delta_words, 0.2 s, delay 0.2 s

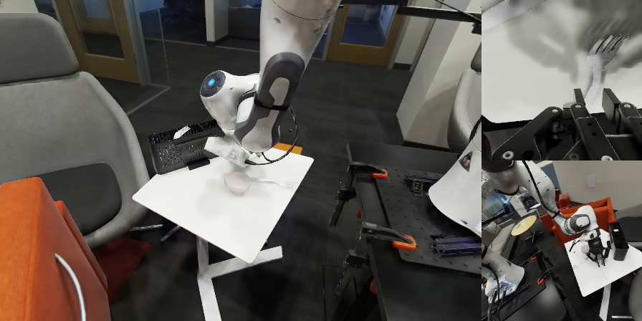R 62 504 713, 35 84 42, -79 2 61, 26. Camera 536, 2 60 80, 100 -3 0

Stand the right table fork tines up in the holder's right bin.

R left 5 down 16 away 4 ccw 1 tipleft 1
